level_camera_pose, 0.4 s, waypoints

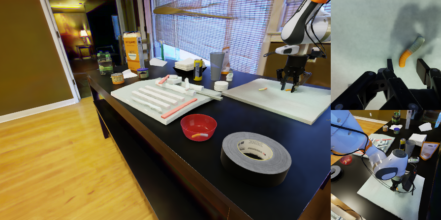R 599 308 763, 0 100 0, 53 0 -85, 40. Camera 337, -3 46 89, 100 6 0
R650577441500600500553500415040

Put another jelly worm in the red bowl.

R649577441500600500551499414001
